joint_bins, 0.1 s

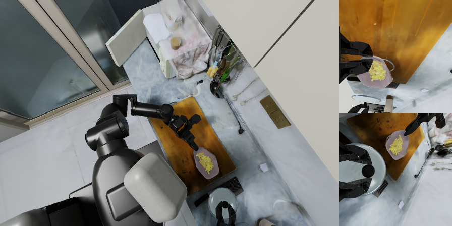R joints 34 -30 -28 -137 -6 41 58, 336 -290 135, 53 52 -66, 71 -70 2, 35. L joints -8 41 -28 -111 128 37 49, 349 32 70, 21 -65 -73, 21 -70 68, 4. Camera 160 25 1118, 13 27 -95, 90 -45 0

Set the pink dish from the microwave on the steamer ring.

128 128 128 128 128 128 128 67 128 127 127 130 126 129 126 0
